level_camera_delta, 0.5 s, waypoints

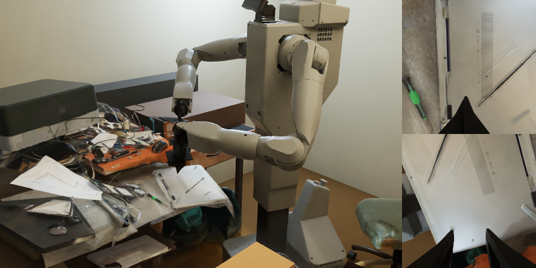R -75 785 1875, 8 96 -27, -100 8 1, 38. L -100 784 1689, -10 94 33, 95 0 31, 0. Camera 896, 0 34 94, 100 0 0

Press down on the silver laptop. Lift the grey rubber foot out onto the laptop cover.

R541500539490523510489 L497521518500500500500
